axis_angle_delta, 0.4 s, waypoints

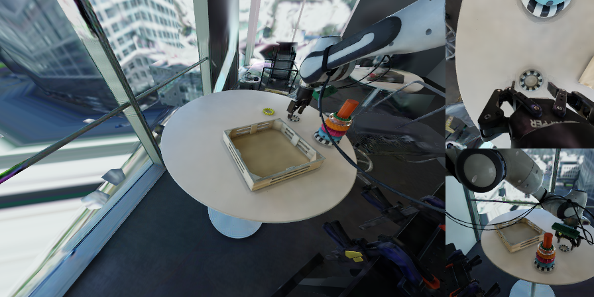R 740 -201 20, 1 0 -100, -6 100 0, 84. Camera 348 471 446, 61 -34 -72, -48 -88 1

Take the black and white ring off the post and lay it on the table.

position: -0.4 0.1 7.7; rotation: 0.39 0.87 -0.29 0.6; gripper: 8.7
